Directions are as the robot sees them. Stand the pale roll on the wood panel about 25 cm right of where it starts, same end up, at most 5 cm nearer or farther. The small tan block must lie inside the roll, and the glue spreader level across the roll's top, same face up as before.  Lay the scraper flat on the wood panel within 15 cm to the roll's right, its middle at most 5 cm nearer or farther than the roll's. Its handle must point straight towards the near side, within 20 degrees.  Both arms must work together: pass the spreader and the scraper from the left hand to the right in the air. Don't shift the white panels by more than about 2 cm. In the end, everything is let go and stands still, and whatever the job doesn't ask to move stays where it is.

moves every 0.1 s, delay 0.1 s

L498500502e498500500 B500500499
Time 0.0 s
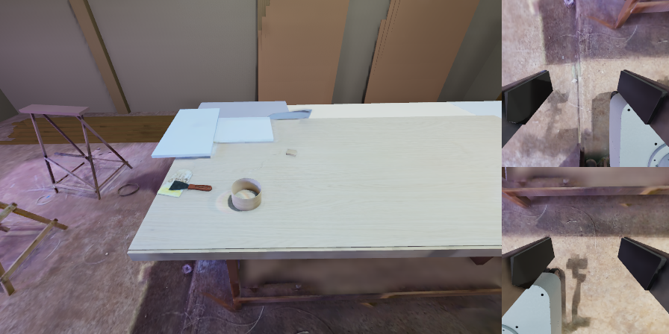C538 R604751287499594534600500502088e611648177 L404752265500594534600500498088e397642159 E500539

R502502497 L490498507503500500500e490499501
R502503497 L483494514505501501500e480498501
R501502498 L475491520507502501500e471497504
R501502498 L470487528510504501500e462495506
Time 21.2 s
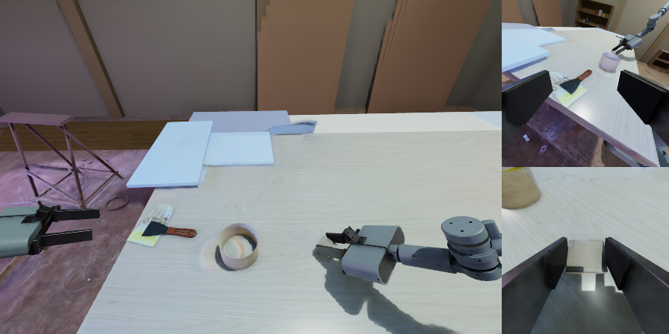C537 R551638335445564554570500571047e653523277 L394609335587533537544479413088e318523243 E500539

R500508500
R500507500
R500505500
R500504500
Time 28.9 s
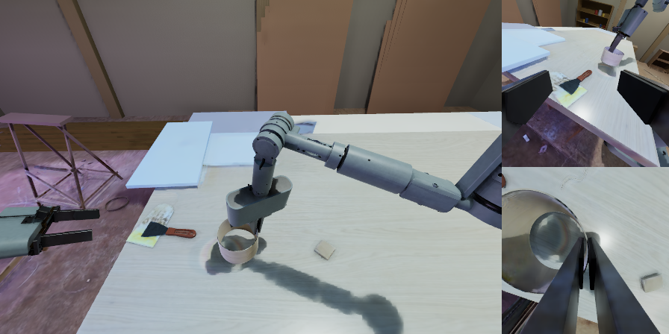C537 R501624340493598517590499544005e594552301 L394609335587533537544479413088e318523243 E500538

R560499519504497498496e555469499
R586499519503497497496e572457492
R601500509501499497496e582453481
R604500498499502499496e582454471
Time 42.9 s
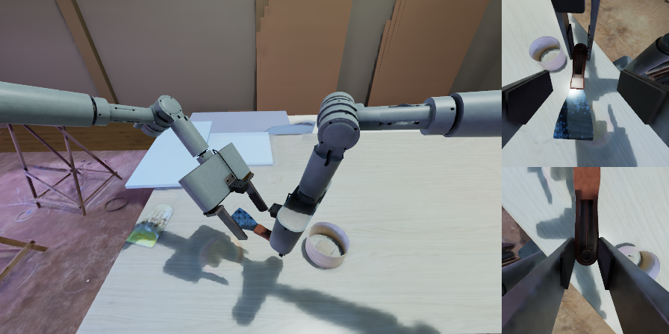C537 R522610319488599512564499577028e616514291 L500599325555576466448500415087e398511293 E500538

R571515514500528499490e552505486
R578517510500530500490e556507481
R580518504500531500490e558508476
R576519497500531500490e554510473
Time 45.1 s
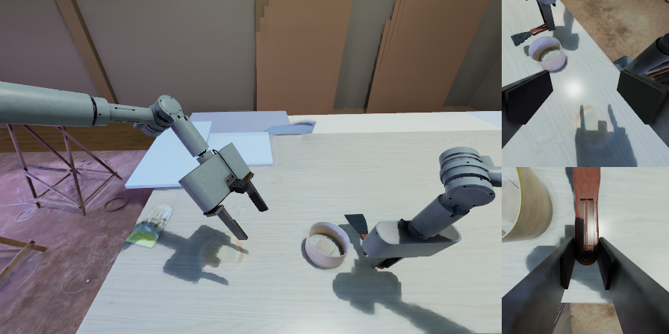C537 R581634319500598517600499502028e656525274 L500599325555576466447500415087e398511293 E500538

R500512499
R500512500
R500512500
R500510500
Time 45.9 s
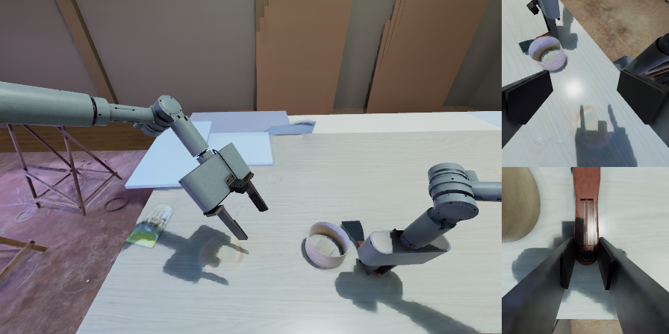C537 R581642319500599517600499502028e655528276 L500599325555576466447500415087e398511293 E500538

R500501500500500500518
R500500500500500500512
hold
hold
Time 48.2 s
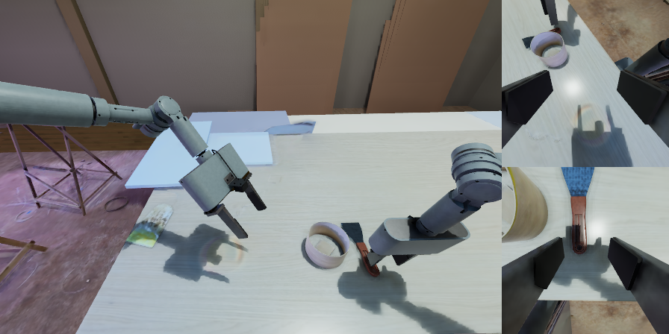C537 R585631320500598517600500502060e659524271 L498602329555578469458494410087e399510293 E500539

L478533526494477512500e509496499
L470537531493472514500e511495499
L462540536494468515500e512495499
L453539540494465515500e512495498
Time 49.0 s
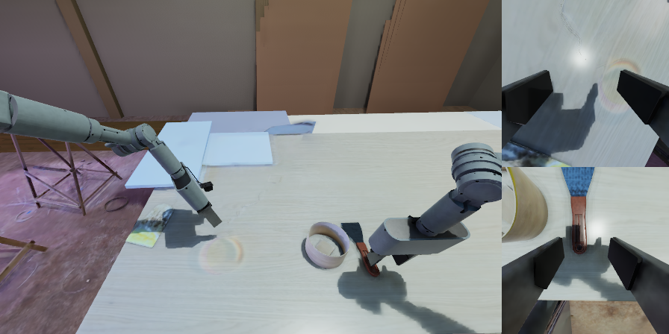C537 R585631320500598517600500502060e659524271 L459632361533594504561482423087e408506292 E500539

L426513538503464510500e510495498
L430506533504467508500e508496498
L435501527504472507500e507497498
L445498521505477506500e506497498
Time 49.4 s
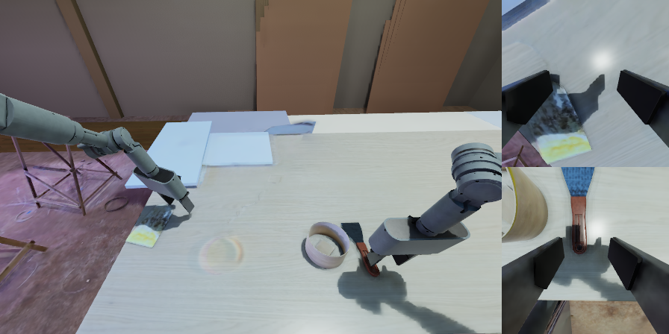C537 R585631320500598517600500502060e659524271 L429635376514597522592495462087e412504291 E500539

L460497515504483504500e504497499
L477497508502491502500e502499500
L491499502e501500500
hold
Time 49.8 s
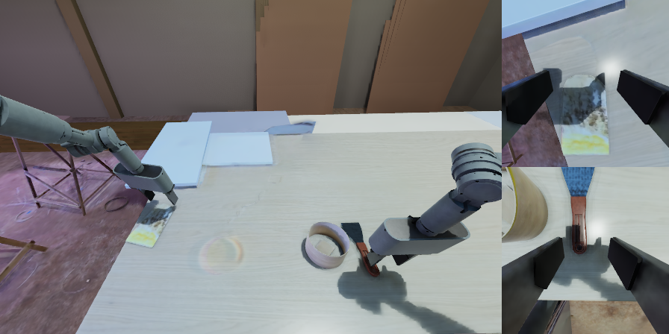C537 R585631320500598517600500502060e659524271 L418634380506596527597500477087e413504291 E500539

hold
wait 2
L500505502
L500509503
L500512502
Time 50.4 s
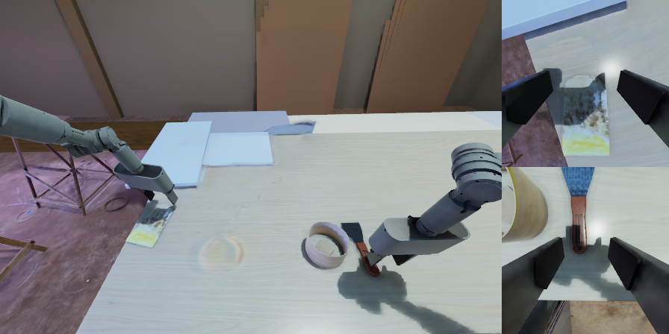C537 R585631320500598517600500502060e659524271 L417636381506596527597500477087e413505291 E500538

L501512501
L501512500
L500512500
L499509496e505504501
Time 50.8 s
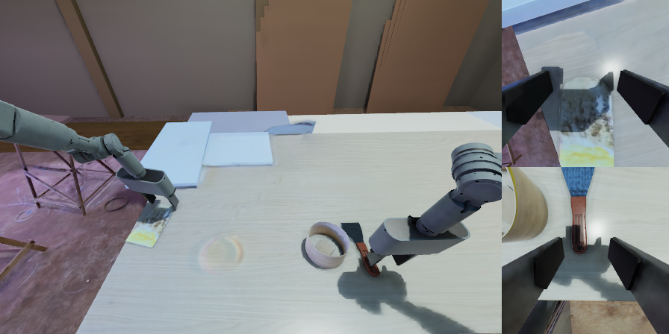C537 R585631320500598517600500502060e659524271 L417641381506596527597500478087e413507293 E500539

L498507492e505499499
L497505489
L498503488
L499500493
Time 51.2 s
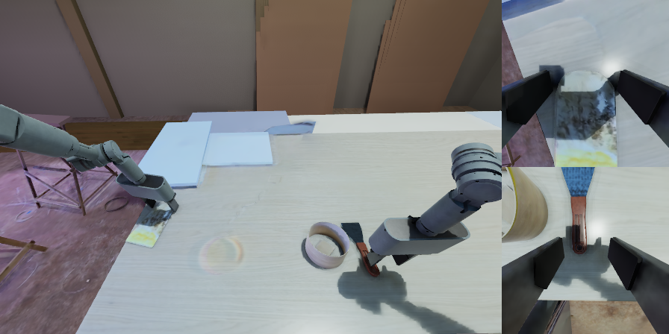C537 R585631320500598517600500502060e659524271 L416643378506596528598501478087e414507293 E500539

L499500493
L498501491
L498501492
L499501496
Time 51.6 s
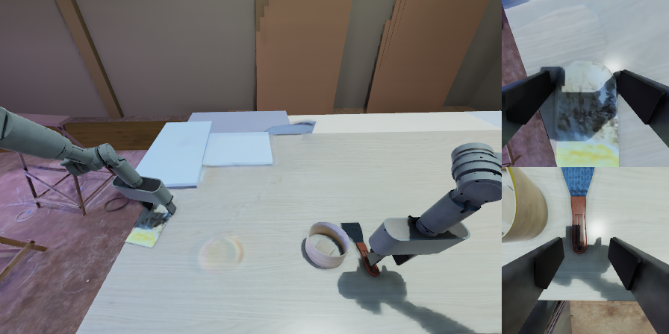C537 R585631320500598517600500502060e659524271 L415643375506596528598501478087e413505292 E500539

L500502499
L500501500500500500460
L500500500500500500460
L500501500500500500460
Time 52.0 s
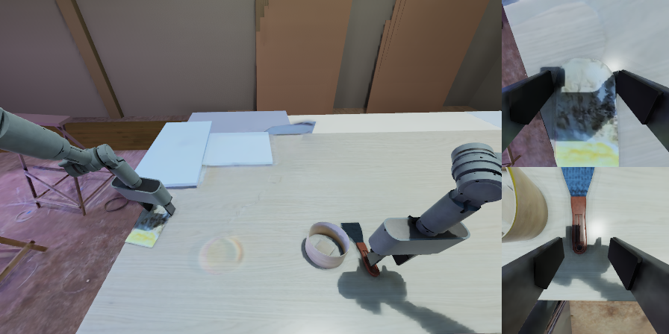C537 R585631320500598517600500502060e659524271 L415643375506596528598501478083e412505291 E500539

L500501500500500500460
L500500500500500499460
L500497500
L500494500
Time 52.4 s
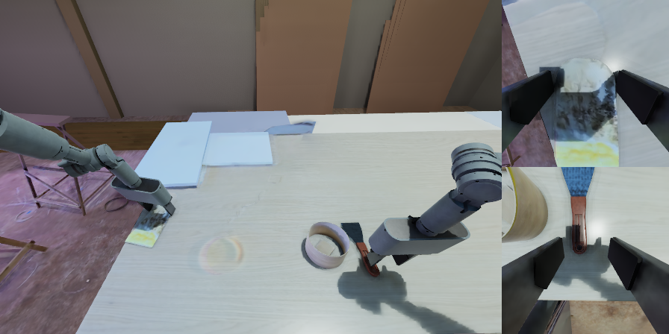C537 R585631320500598517600500502060e659524271 L415643375506596528598500478083e412504291 E500539

L500492500
L500490500
L500489501
L500489501
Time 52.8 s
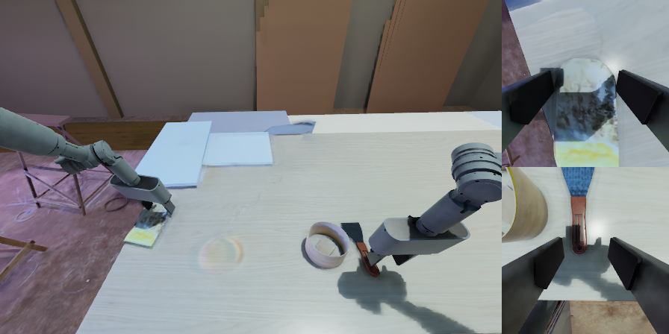C537 R585631320500598517600500502060e659524271 L416639374507596528597499478083e412502290 E500539

L500490500
L500490500
L500494501
L499498501
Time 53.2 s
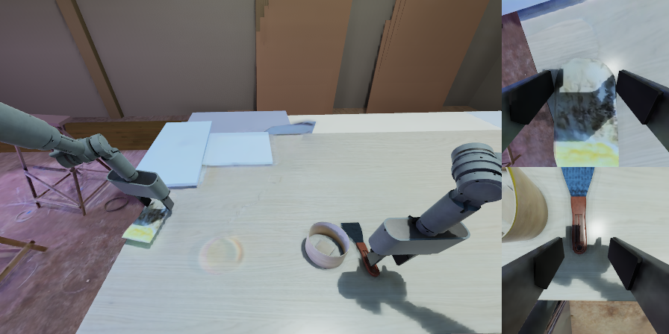C537 R585631320500598517600500502060e659524271 L416635374507596528597499478083e412500289 E500539

hold
hold
R494502497499499501500e499503502
R478506490496496506500e500511505
R458509481492493512500e501523507
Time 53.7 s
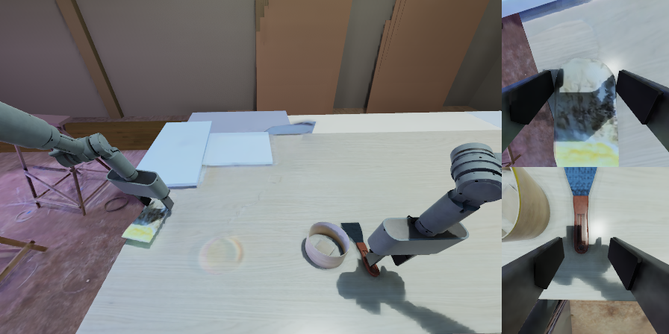C537 R580632318496599515600504505060e659527272 L416635374507596528597499478083e412500289 E500538

R441508473489492518500e501534509
R427503468488491524500e502544509
R421494468488490528500e502552506
R420482471488492532500e502558503
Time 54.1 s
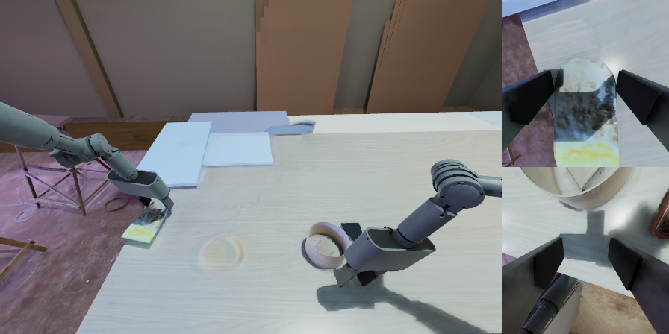C537 R550632305461592495591539516060e660544275 L416635374507596528597499478083e412500289 E500538

R425470480489495535500e502561497
R435460492491498536500e502562492
R450455505493502536500e502562486
R466453519494507535500e502559480
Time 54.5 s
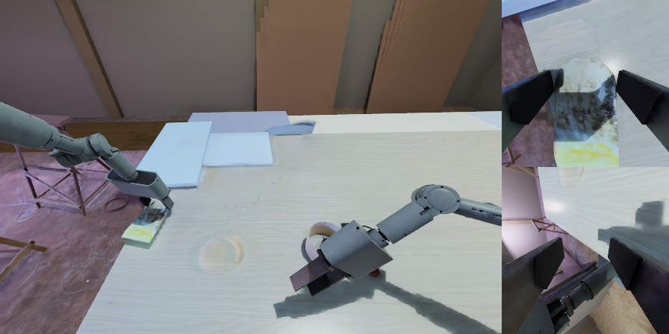C537 R521614301419556482555583512060e660569272 L416635374507596528597499478083e412500289 E500538

R483457531496511532500e502555475
R500464539498513527500e502548473
R512473542498514523500e502542472
R520482540499514519500e502534473
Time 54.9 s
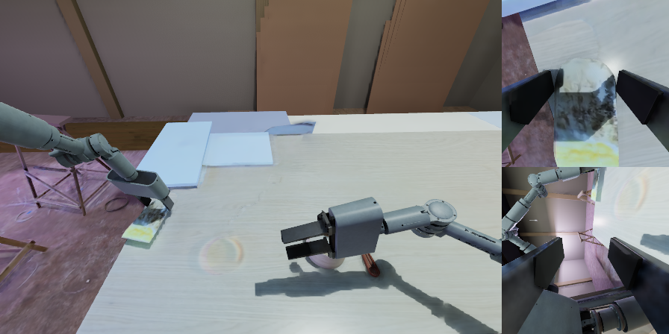C537 R518597317401516498515599503060e661590262 L416635374507596528597499478083e412500289 E500538

R522490534499513514500e502526476
R520495526499510509500e502518482
R513499515499506505500e501510490
R504501505499502502500e500504496
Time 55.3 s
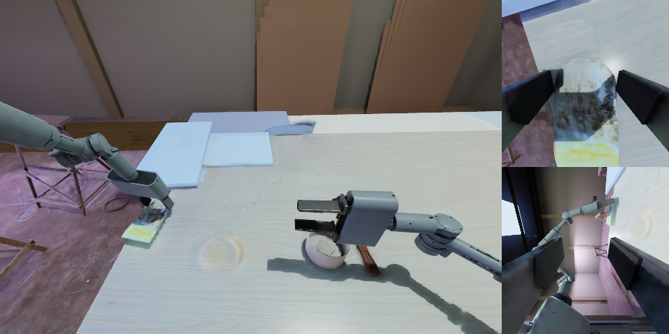C537 R526593329401500513500600501060e662599254 L416635374507596528597499478083e412500289 E500538

hold
hold
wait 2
L511497500500503500490e505500499
L540489499499513499490e510498497
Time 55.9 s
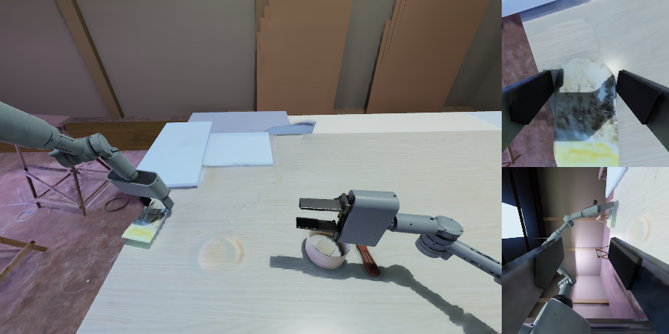C537 R526594329401500513500600500060e662599254 L417635374507596527597500477083e414499288 E500538

L576479495499525498490e515495494
L603469488500535498490e520493491
L621461475499542498490e524492489
L624454461500546499490e526492487
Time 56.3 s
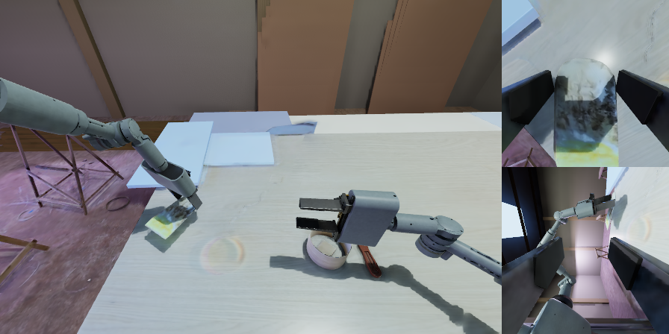C537 R526594329401500513500600500060e662599254 L458623368522596517573496432083e421497285 E500538

L619451450501547499490e526491485
L607452443502545499490e525493485
L589455441502540499490e522493486
L569462445502534500490e518495488
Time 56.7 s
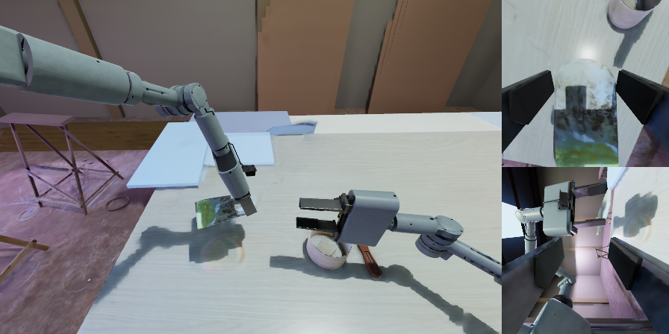C537 R527594329401500513500600500060e662599254 L504602344529596501514497401083e431494280 E500538

L547471458502526500490e514497491
L526483475502514500490e508498494
L509494491501505500490e503499498
L502499498
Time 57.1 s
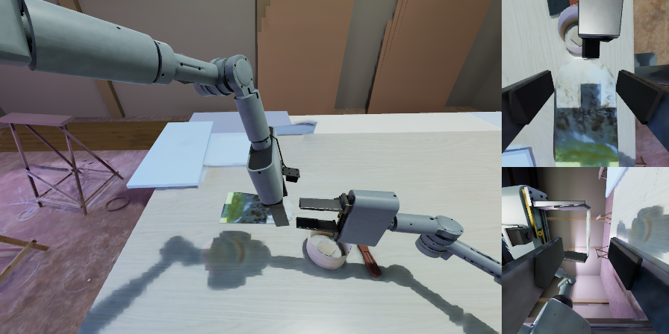C537 R527594329401500513500600500060e662599254 L517594332528596496488500401083e435493276 E500538

hold
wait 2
L503500500
L506500500
L506500500
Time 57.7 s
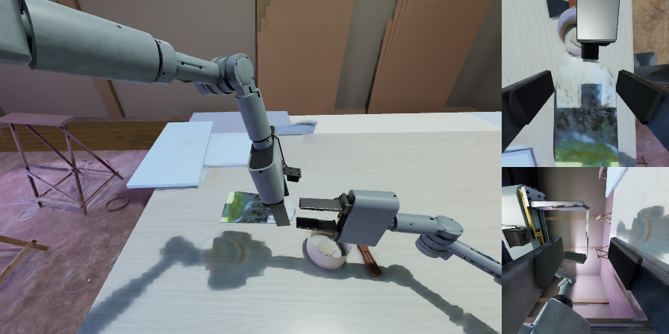C537 R526594329401500513500600500060e662599254 L518593332529596497488500401083e436493276 E500538

L505500499
L505500499e497506506
L505500499e496507507
L505501498
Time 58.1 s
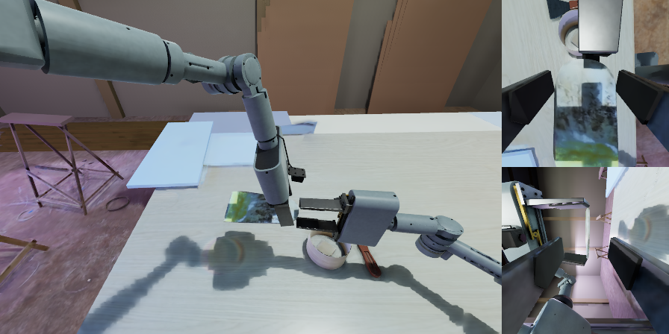C537 R527594329401500513500600500060e662599254 L520594332528596497488500401083e437494277 E500538

L504500500
L504500500
L503500500
L502501499e496506506
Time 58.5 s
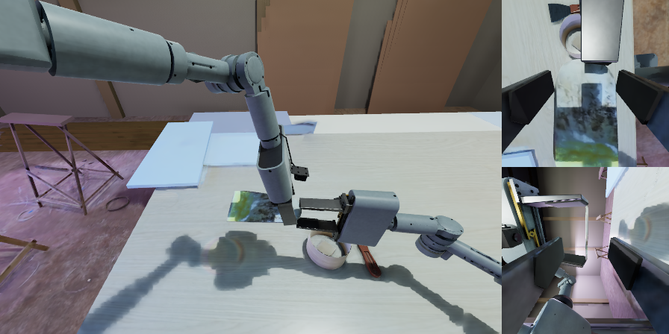C537 R527594329401500513500600500060e662599254 L521593332528596497488500401083e436496278 E500538

L502501499e495506507
L504500498
L503500500
L503501500
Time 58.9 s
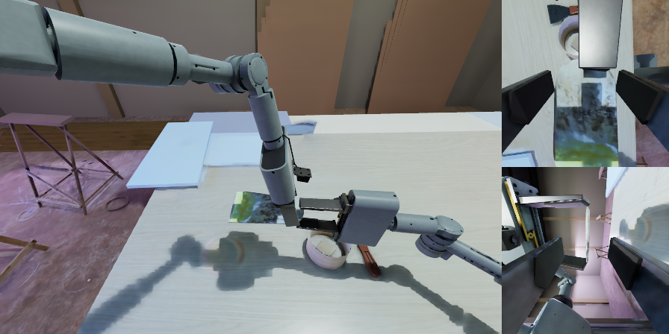C537 R527594329401500513500600500060e662599254 L523593332528596497488500401083e436497279 E500538

L502500500
L502500499e497505505
L502500500e496506506
L503501499
